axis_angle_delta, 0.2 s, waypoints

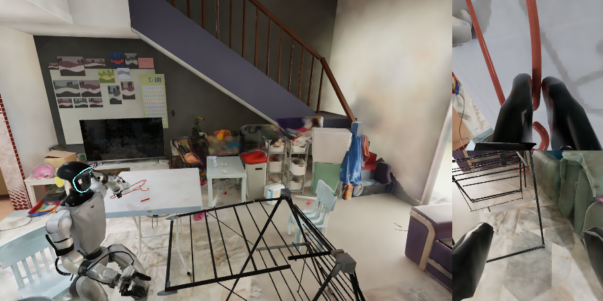R 389 -168 15, 95 10 -31, 7 -99 -10, 72. L -144 486 70, -18 58 -79, 67 -51 -54, 7. Camera 880 -881 907, -15 94 -31, 99 16 0

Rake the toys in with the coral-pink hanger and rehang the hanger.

right position: 0.0 0.0 0.0
left position: -0.5 -0.1 -2.5; rotation: 0.68 0.61 -0.42 0.4; gripper: 0.0
